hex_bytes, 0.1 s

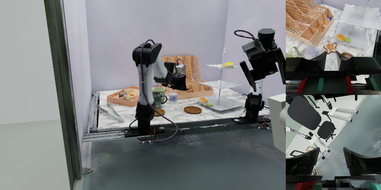R 449 181 699, -40 34 -85, -73 45 52, 88. L 259 352 1245, 72 28 64, 67 -6 -74, 36. Camera 478, 0 30 95, 100 0 0

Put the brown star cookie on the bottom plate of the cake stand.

8008008008008008000007AE93587673F82083BB4D
